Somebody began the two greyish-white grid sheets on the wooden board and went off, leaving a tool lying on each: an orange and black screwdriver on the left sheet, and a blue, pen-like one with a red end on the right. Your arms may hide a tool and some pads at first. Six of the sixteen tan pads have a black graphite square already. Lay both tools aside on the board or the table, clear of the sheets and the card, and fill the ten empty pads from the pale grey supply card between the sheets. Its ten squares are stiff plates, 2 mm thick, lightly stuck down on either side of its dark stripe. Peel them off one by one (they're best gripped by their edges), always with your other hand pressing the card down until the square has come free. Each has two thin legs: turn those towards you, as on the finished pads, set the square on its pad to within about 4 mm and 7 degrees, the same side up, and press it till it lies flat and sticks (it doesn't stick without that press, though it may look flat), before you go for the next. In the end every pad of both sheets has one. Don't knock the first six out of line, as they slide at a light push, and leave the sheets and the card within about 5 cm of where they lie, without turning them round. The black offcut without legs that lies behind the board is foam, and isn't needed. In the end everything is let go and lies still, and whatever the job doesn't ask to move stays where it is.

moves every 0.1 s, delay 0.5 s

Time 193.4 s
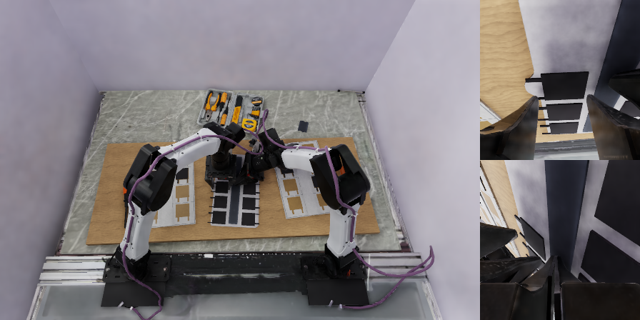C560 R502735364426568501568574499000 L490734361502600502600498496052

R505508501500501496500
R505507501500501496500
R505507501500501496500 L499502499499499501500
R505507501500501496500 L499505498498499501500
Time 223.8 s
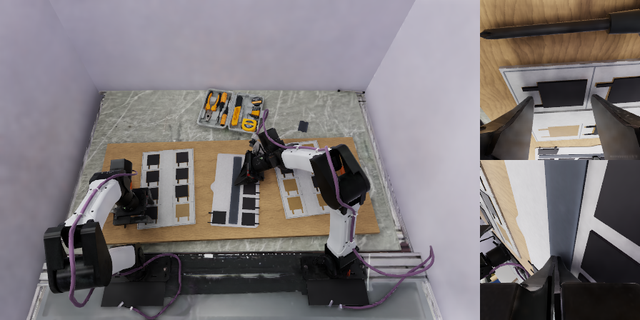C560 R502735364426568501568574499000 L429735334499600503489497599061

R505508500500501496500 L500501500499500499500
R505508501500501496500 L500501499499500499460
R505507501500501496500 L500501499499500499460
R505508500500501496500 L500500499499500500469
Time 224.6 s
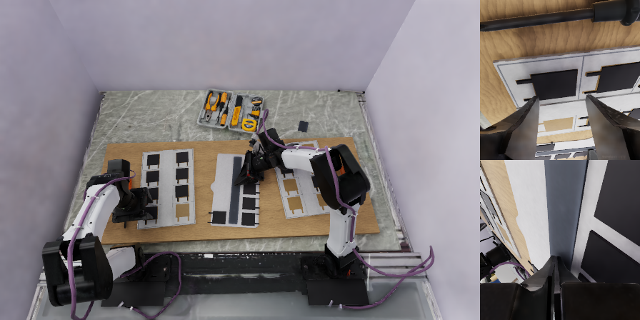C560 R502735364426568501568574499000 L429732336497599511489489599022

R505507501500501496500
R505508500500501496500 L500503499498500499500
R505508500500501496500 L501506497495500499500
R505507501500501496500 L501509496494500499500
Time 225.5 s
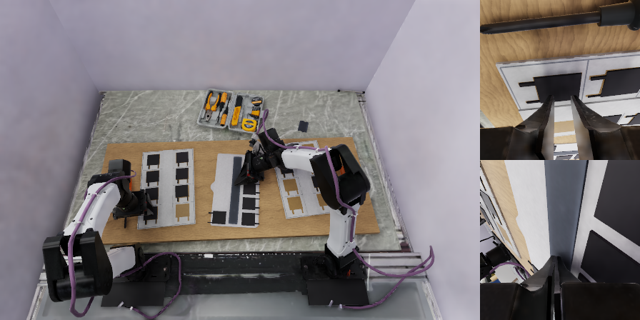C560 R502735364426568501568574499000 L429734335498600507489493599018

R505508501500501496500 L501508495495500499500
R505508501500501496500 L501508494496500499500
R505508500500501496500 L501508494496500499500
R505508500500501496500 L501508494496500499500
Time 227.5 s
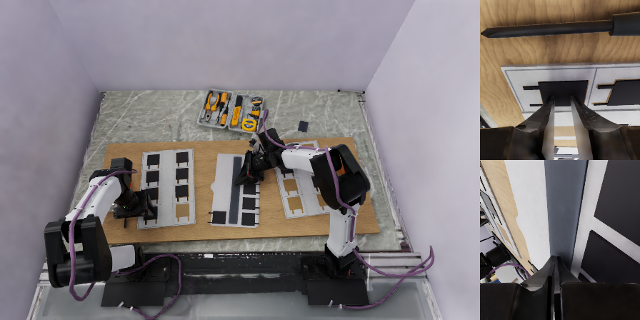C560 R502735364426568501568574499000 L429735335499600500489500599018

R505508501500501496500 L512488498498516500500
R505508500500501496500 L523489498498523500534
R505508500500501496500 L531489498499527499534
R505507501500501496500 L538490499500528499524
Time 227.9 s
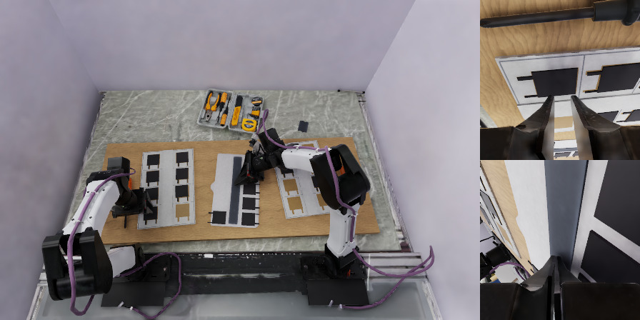C560 R502735364426568501568574499000 L429731336498600506489493599018

R505508500500501496500 L542492499500527499500
R505508501500501496500 L532494500500519499500
R505508501500501496500 L533494501500518498500
R505508501500501496500 L536494502501517498500
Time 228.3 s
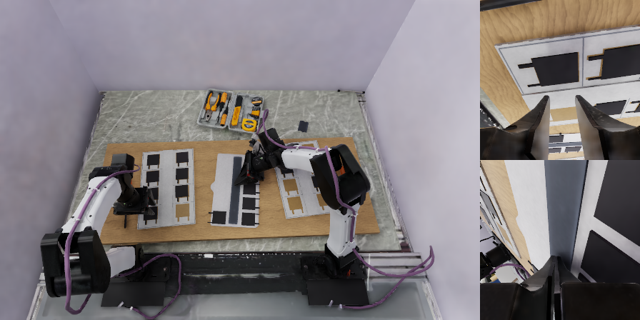C560 R502735364426568501568574499000 L433729336499600505501495600039

R505507500500501496500 L532493504501515498500
R505507500500501496500 L538494504502517497500
R505508501500501496500 L540494506502517497500
R505508500500501496500 L535494506502514497500
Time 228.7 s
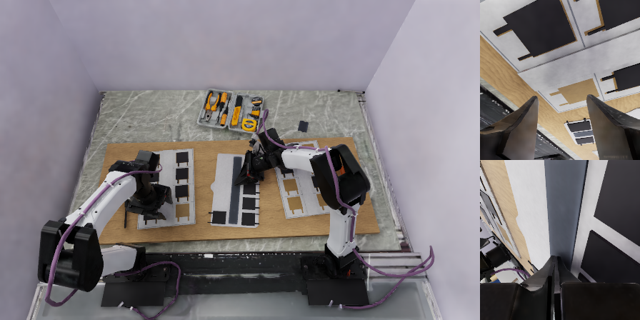C560 R502735364426568501568574499000 L444728335500600504527496596052

R505507500500501496500 L540494506502516497500
R505508501500501496500 L542494507503517496500
R505508500500501496500 L535494506502514497500
R505507501500501496500 L537495505502517497500
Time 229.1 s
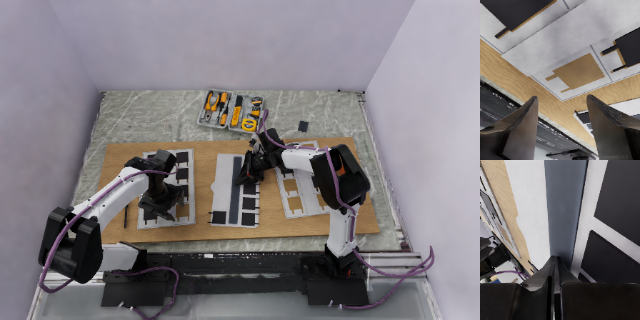C560 R502735364426568501568574499000 L454728334500600502544498590052

R505508501500501496500 L537496505502519497500
R505508500500501496500 L540496504502524497500
R505507500500501496500 L541498502502528496500
R505507501500501496500 L535498503502528496500
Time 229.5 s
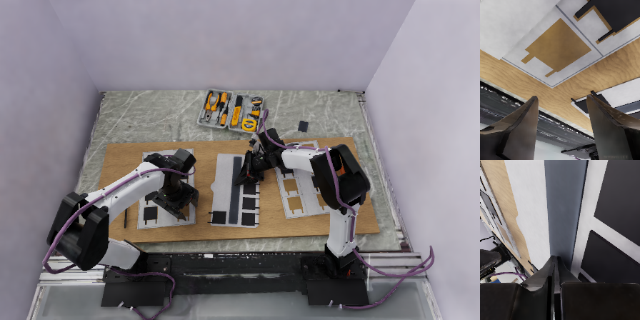C560 R502735364426568501568574499000 L466728334501600501561498579052

R505508500500501496500 L530498503502528496500
R505508500500501496500 L525497503502529496500
R505508500500501496500 L523497502502530496500
R505508501500501496500 L518497502502531496500
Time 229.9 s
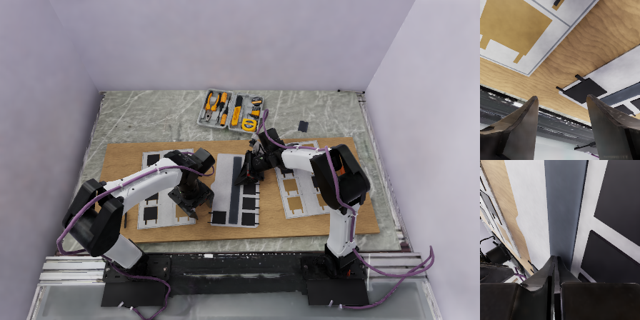C560 R502735364426568501568574499000 L475728335502600501572498569052

R505507501500501496500 L516496502502531497500
R505508500500501496500 L513501500501528497500
R505508500500501496500 L511504498501525498500
R505507501500501496500 L508506496500521499500
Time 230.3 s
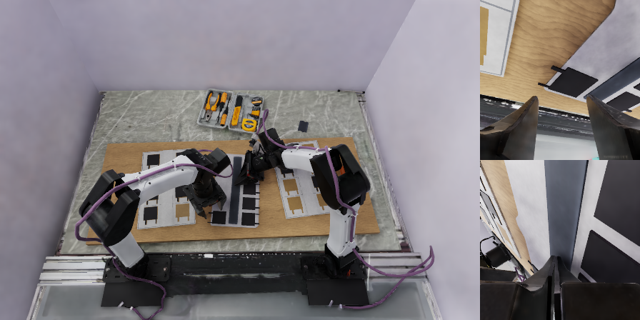C560 R502735364426568501568574499000 L483729336503600501587497549052

R505508501500501496500 L508506497500518499500
R505508500500501496500 L508503499500513498500
R505507500500501496500 L508502500501514497500
R505507500500501496500 L509502501501515497500
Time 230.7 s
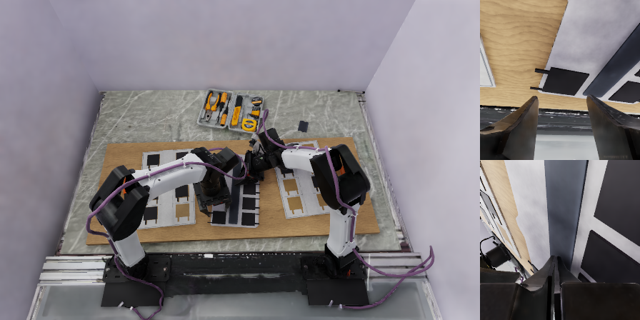C560 R502735364426568501568574499000 L487730336503600500596497526052

R505508501500501496500 L510504500501518497500
R505508501500501496500 L509504500501516497500
R505507501500501496500 L509501501501512497500
R505508501500501496500 L508497503502508496500
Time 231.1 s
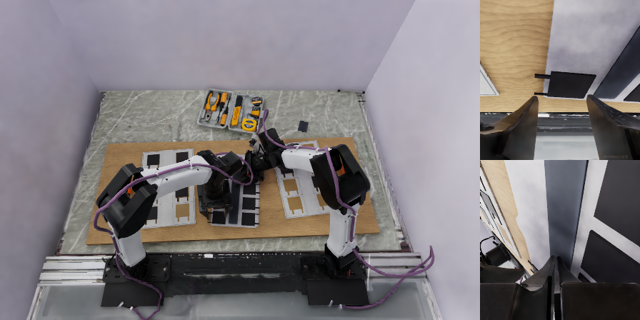C560 R502735364426568501568574499000 L486733334501600497599500513052

R505508500500501496500 L508496503501506497500
R505507501500501496500 L508496502501505497500
R505507501500501496500 L508496502501504497500
R505508500500501496500 L506497501501503497500
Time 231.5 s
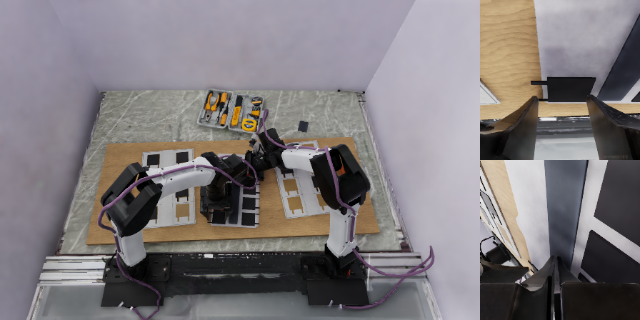C560 R502735364426568501568574499000 L487735333500600497600500501052

R505507501500501496500 L504498501
R505508500500501496500 L503499501
R505507501500501496500 L502499501
R505508500500501496500
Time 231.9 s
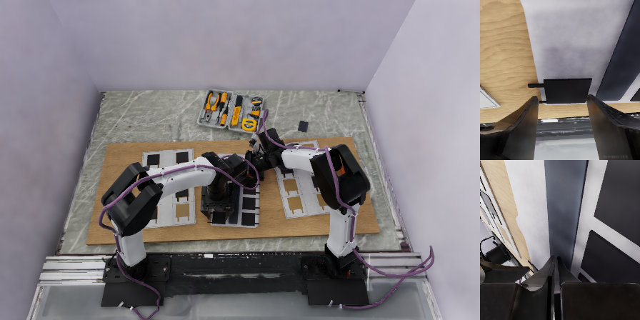C560 R502735364426568501568574499000 L488735334501600498600498497052

R505508501500501496500
R505507500500501496500
R505508500500501496500
R505507500500501496500 L499501500500500501500
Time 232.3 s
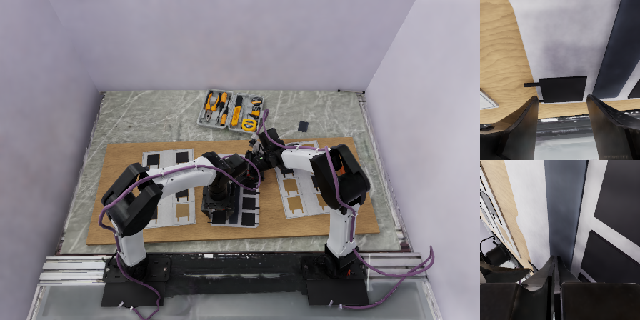C560 R502735364426568501568574499000 L489734334503600498600497495052

R505508500500501496500 L499503499499500501500
R505508501500501496500 L498505499498500502500
R505507501500501496500 L498508498498500503500
R505507500500501496500 L497510498497500503500
R505508500500501496500 L496510497497500504500
R505507500500501496500 L497507497498500503500
R505508500500501496500 L497505498
R505508500500501496500 L497504498
R505508501500501496500 L497505498
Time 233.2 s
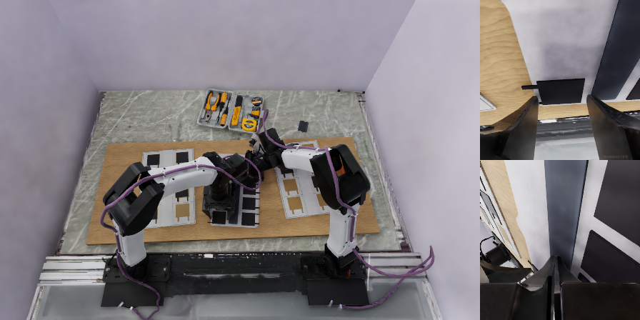C560 R502735364426568501568574499000 L489735334502600497600497495052

R505508501500501496500 L497505498
R505508501500501496500 L497504498
R505507500500501496500 L497504498
R505508500500501496500 L497504498
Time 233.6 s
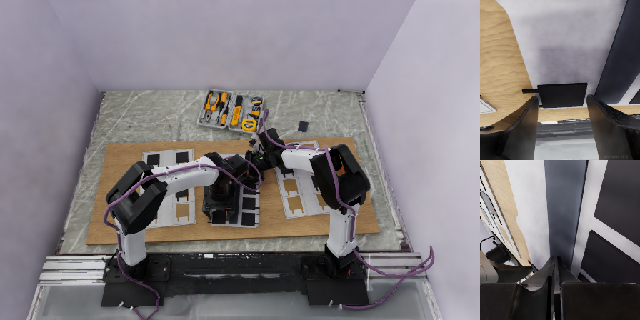C560 R502735364426568501568574499000 L489736334501600496600499495052

R505508501500501496500 L498504498
R505508500500501496500 L498504498
R505508500500501496500 L498504498
R505508501500501496500 L498504498
R505508500500501496500 L498504498
R505508500500501496500 L498504498499500501484
R505508500500501496500 L498504497499500501484
R505508501500501496500 L497504498499500501489
R505508501500501496500 L497504498499499502493
R505508500500501496500 L497504498499499502493
R505507501500501496500 L497504498499499501493
R505508500500501496500 L502493502502500499490
R505508500500501496500 L507482505504500496490
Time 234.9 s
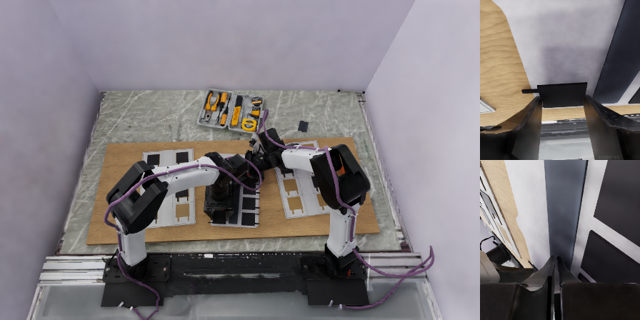C560 R502735364426568501568574499000 L489736333501600495600498495044

R505508500500501496500 L506478505504500496490
R505508501500501496500 L507474506504500496490
R505508500500501496500 L504473504503500497490
R505508501500501496500 L501474502
R505508501500501496500 L498476500501499499490
R505508500500501496500 L498477499501499500490
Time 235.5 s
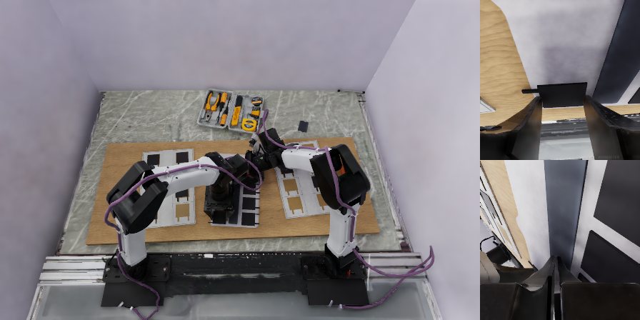C560 R502735364426568501568574498000 L490736333502600495600498495044

R505508500500501496500 L494477500501491500490
R505508500500501496500 L490479501500483500490
R505508501500501496500 L482480502500475499490
R505508501500501496500 L477479503501470499490
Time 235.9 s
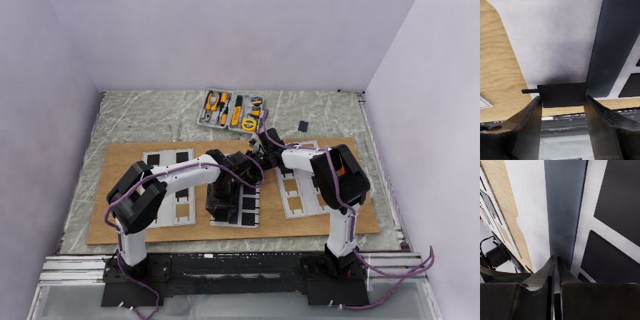C560 R502735364426568501568574498000 L491733334502600496600498494044

R505508501500501496500 L470480505502467498490
R505508500500501496500 L469482506502467498490
R505508500500501496500 L468486505502467498490
R505508500500501496500 L468488506502468498490
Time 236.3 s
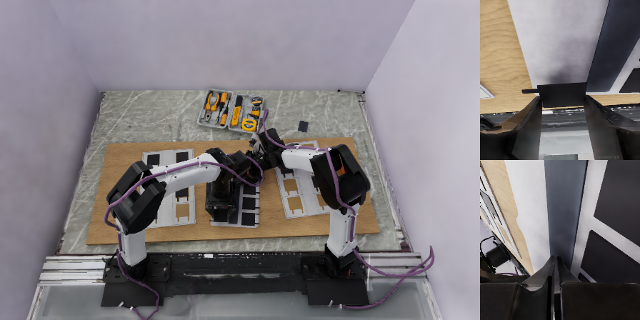C560 R502735364426568501568574498000 L490732334500600494600500502044

R505508500500501496500 L469489507502468498490
R505508500500501496500 L470489508503468498490
R505508500500501496500 L472490508503468498490
R505508500500501496500 L472492507503468498490
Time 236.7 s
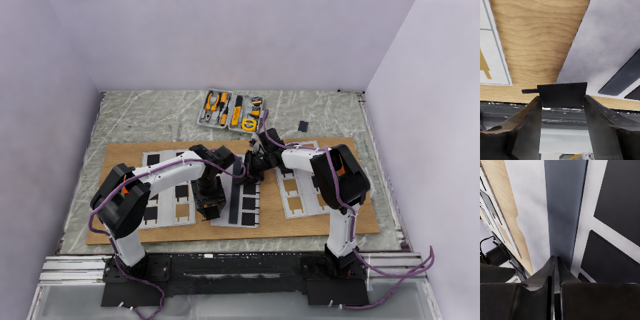C560 R502735364426568501568574498000 L480729335501600494595501531044

R505508500500501496500 L475493507503468498490
R505508501500501496500 L477493506503468498490
R505508500500501496500 L482493505503468498490
R505508500500501496500 L484493505503468498490
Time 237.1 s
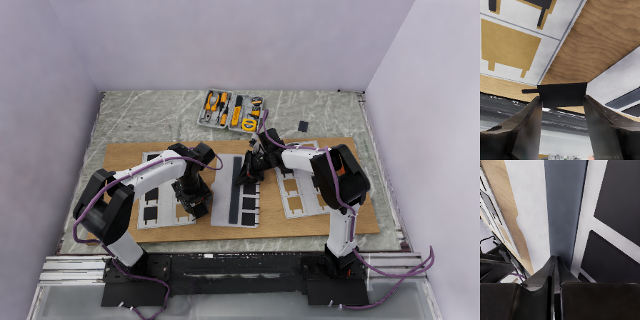C560 R502735364426568501568574498000 L471729337501600494584502554044

R505508500500501496500 L488494504503467498490
R505508500500501496500 L489494503503467498490
R505508500500501496500 L492494502503466498490
R505508500500501496500 L494493502503466498490
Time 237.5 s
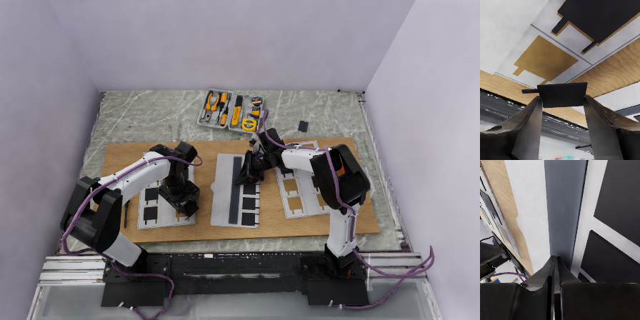C560 R502735364426568501568574498000 L462729338502600495565503576044

R505508500500501496500 L494497503502469499490
R505508500500501496500 L494500503502474499490
R505508500500501496500 L494503503501478499490
R505508500500501496500 L494503503502481499490
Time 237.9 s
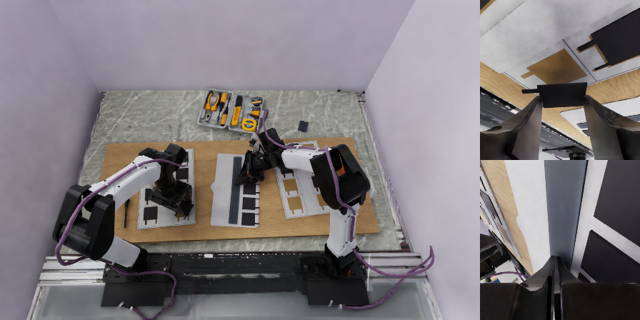C560 R502735364426568501568574498000 L458730338502600496541503591044

R505508500500501496500 L494502503503480499490
R505508500500501496500 L494502503503479499490
R505508500500501496500 L494502503503479499490
R505508500500501496500 L496498504503483499490
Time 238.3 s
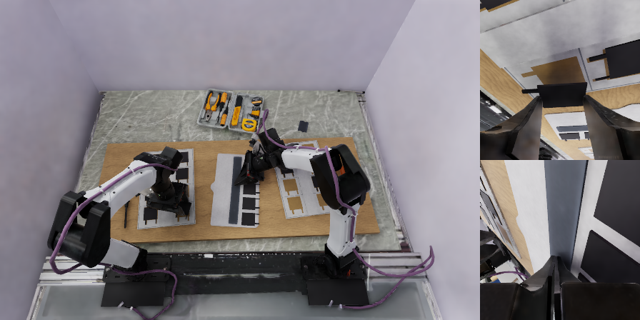C560 R502735364426568501568574498000 L457731338502600497518503598044

R505508500500501496500 L497496504503488499490
R505508500500501496500 L498494503503492499490
R505508500500501496500 L497494502503494499490
R505508500500501496500 L497494501503495499490
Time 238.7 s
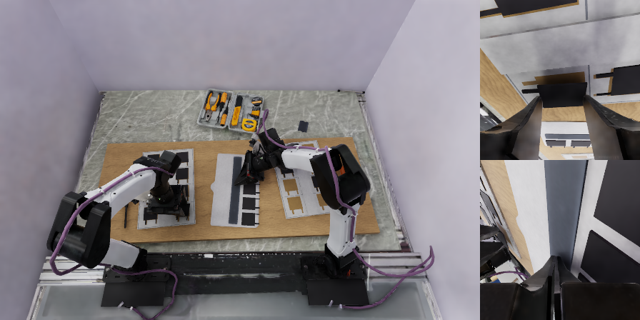C560 R502735364426568501568574498000 L456734338502600496503504600044

R505508500500501496500 L497494501503496499490
R505508500500501496500 L497495500502497499490
R505508500500501496500 L498497500
R505508501500501496500 L498500498
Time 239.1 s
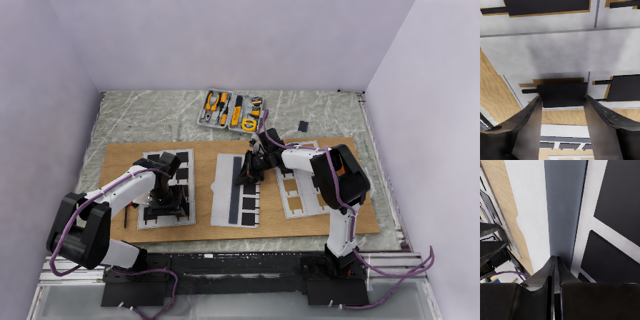C560 R502735364426568501568574498000 L456735338502600497494504600044

R505508500500501496500 L499501498
R505508500500501496500 L499501498
R505508500500501496500
R505508500500501496500
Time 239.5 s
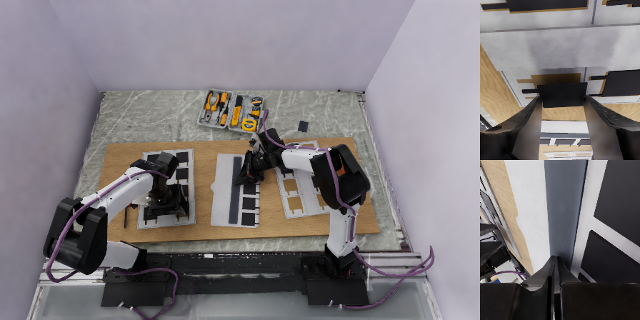C560 R502735364426568501568574498000 L455733339504600500491500600044

R505508500500501496500 L500500498
R505508500500501496500
R505508500500501496500
R505508500500501496500
R505508501500501496500
R505508501500501496500
R505508500500501496500
R505507500500501496500 L503501499
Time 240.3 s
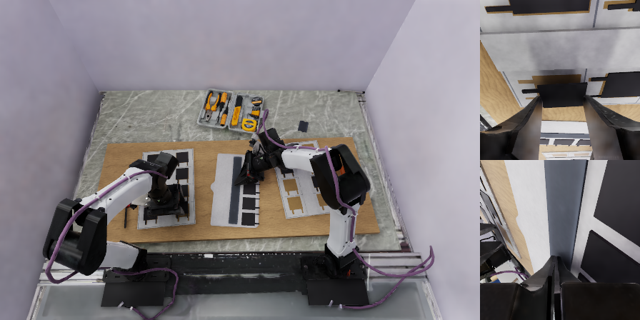C560 R502735364426568501568574498000 L455733339503600499490501599044

R505508500500501496500 L505502498500499500490
R505508500500501496500 L504504499
R505508500500501496500 L503506499501499499490
R505508500500501496500 L502507500
R505508500500501496500 L503506501
R505507500500501496500 L503503504
R505507501500501496500 L503501504
R505508500500501496500 L503502503
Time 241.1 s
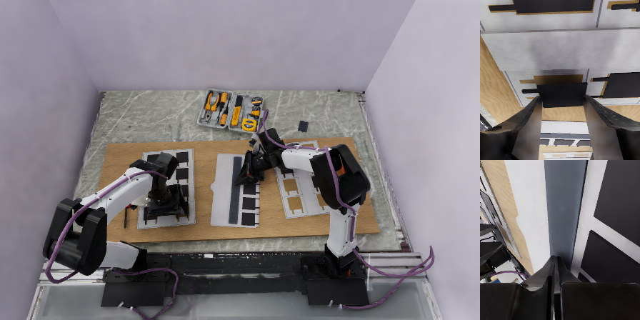C560 R502735364426568501568574498000 L455733338503600499489502599044

R505508500500501496500 L503502502
R505508501500501496500 L502502502
R505508500500501496500 L502501502
R505507500500501496500 L502500502
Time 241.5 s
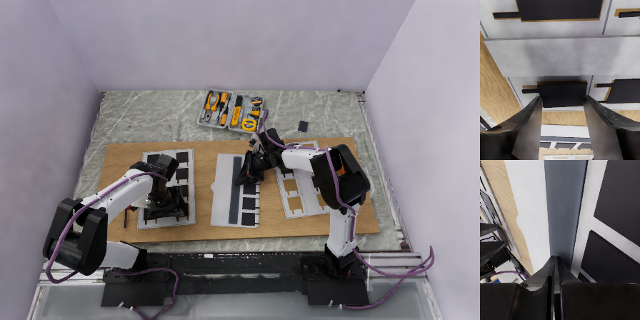C560 R502735364426568501568574498000 L455735337503600499489502599044

R505508501500501496500 L502500501
R505508500500501496500
R505508501500501496500
R505508500500501496500
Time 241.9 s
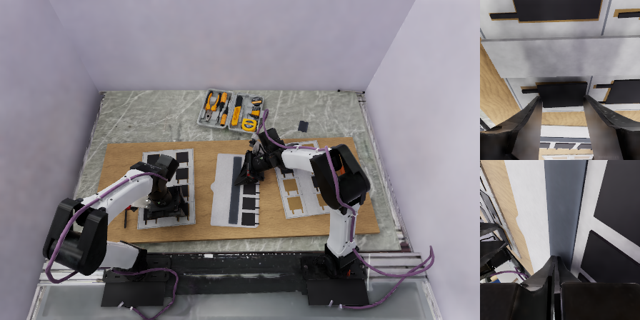C560 R502735364426568501568574498000 L455735338503600499489501599044

R505508500500501496500
R505508500500501496500
R505508501500501496500 L501500498
R505508500500501496500 L502500496499500501490
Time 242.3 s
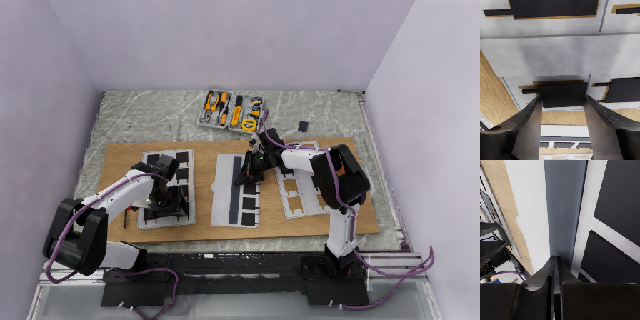C560 R502735364426568501568574498000 L456735338504600500489500599044

R505507500500501496500 L501500496
R505508500500501496500 L500499497
R505508500500501496500 L499499498
R505508500500501496500 L499499498
R505508500500501496500 L499499498
R505508500500501496500 L499499498
R505508500500501496500 L499499498
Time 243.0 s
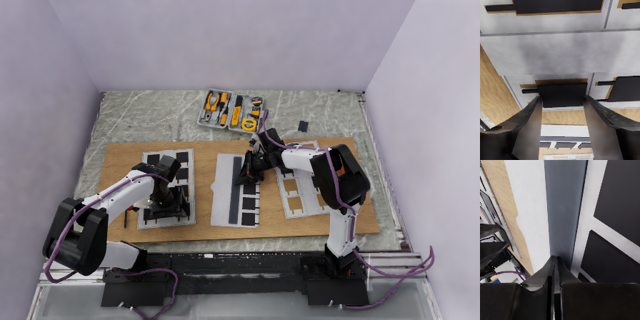C560 R502735364426568501568574498000 L456735338504600500490500599044

R505508501500501496500 L499499498
R505507500500501496500
R505508500500501496500
R505508500500501496500
R505507500500501496500
R505508500500501496500
R505508500500501496500 L500499501
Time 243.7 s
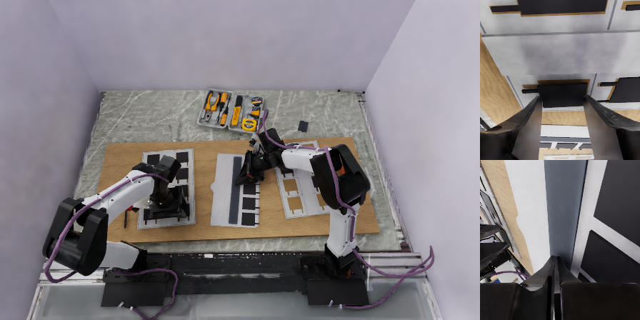C560 R502735364426568501568574498000 L456735337503600499489501599044

R505508500500501496500 L499499501
R505508500500501496500
R505508500500501496500
R505508501500501496500
R505508500500501496500
R505508500500501496500
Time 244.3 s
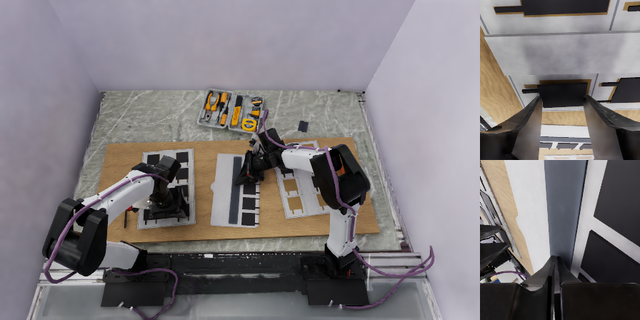C560 R502735364426568501568574498000 L456735337503600499489501599044

R505508500500501496500
R505507500500501496500
R505508500500501496500
R505508501500501496500
R505508500500501496500
R505508500500501496500
R505507500500501496500
R505507500500501496500
R505508500500501496500 L499501501
R505508501500501496500 L498501502
R505508500500501496500 L498501502
R505507500500501496500 L499501502
R505508500500501496500 L499501502
R505507501500501496500 L499501502
R505508500500501496500 L499501502
R505508500500501496500 L499501502
R505508500500501496500
R505507500500501496500
R505507501500501496500
R505507501500501496500
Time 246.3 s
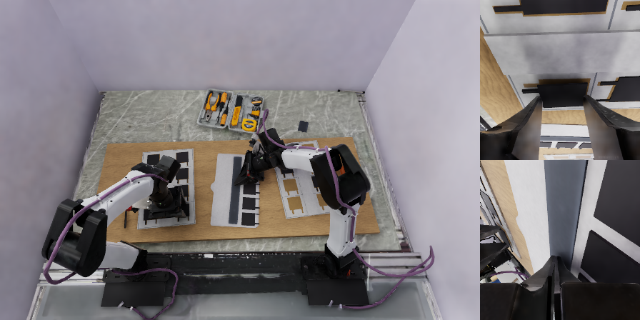C560 R502735364426568501568574498000 L456735337503600499489501599044

R505508500500501496500
R505508500500501496500
R505508500500501496500 L501499502
R505508500500501496500 L501499501501501499518
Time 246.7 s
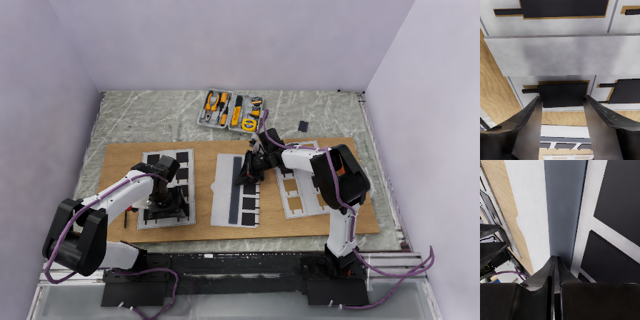C560 R502735364426568501568574498000 L456735337503600499488502599044

R505508500500501496500 L501499501501501499518
R505508501500501496500 L501499501501501500516
R505508500500501496500
R505507500500501496500
R505508500500501496500
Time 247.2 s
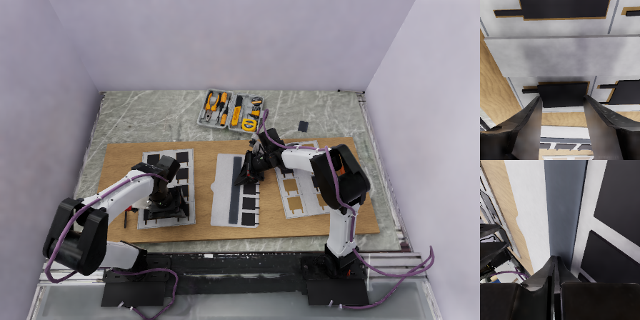C560 R502735364426568501568574498000 L455735337503600499488502599044

R505508500500501496500
R505507500500501496500 L502491502504501498500
R505508501500501496500 L503483504508500497500
R505508500500501496500 L502483504508500497500
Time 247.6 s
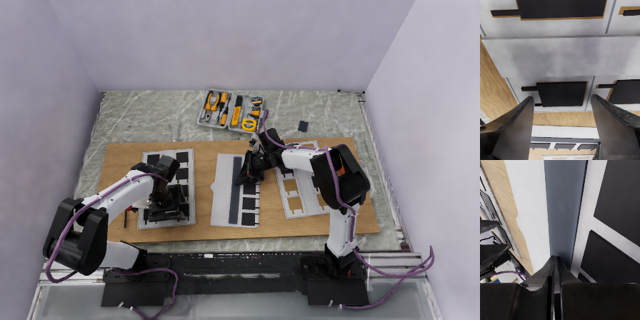C560 R502735364426568501568574498000 L456735337503600499489501599061

R505507500500501496500 L502487503506500497500
R505507500500501496500 L500496500
R505508500500501496500 L499503497498500500500
R505508500500501496500 L500503497498500501460
R505508500500501496500 L499503497498500501460
R505508500500501496500 L499503497498500501469
R505507500500501496500 L499502498
